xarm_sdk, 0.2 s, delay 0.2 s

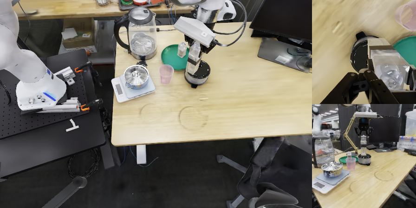R 666 -168 219, 0 1 -100, -49 87 1, 45. Camera 332 -597 760, 15 42 -89, 94 -34 0
arm.set_servo_cartesian([665.7, -168.0, 218.9, 179.7, 0.5, -150.8])
arm.set_gripper_position(432)

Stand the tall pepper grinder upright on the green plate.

arm.set_servo_cartesian([646.1, -95.8, 216.4, 180.1, -0.2, -152.6])
arm.set_gripper_position(48)
